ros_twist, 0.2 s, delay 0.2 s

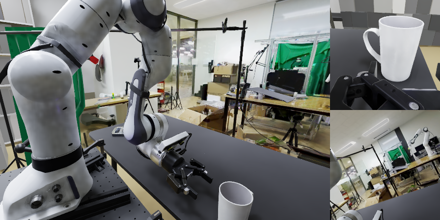R 336 -261 84, 11 -97 -22, -99 -12 0, 84. Camera -21 -492 456, 62 74 -27, 77 -64 0

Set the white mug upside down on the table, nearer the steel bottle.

twist: {linear: {x: 0.002, y: -0.002, z: 0.003}, angular: {x: 0.01, y: -0.02, z: 0.00}}
gripper: {position: 0.084}
